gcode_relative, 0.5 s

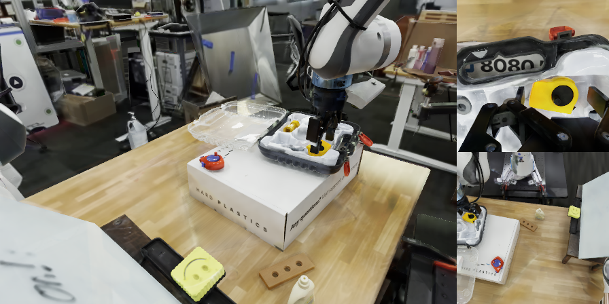R 435 -247 159, 0 0 -100, 15 99 -1, 81. Camera 276 455 538, 47 -73 -50, -85 -53 -3

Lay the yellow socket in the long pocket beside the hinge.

G91 G1 X0.2 Y-0.1 Z0.2 A0.2 B-0.1 C0.0 S37.8
